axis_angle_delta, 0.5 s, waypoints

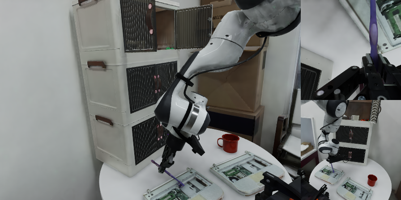R 557 141 107, 24 39 -89, -84 54 1, 13. Camera 18 501 580, 82 -50 -26, -53 -84 -6

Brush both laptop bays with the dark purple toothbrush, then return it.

position: -0.5 -0.3 3.3; rotation: 0.86 -0.44 0.26 1.7; gripper: 0.0
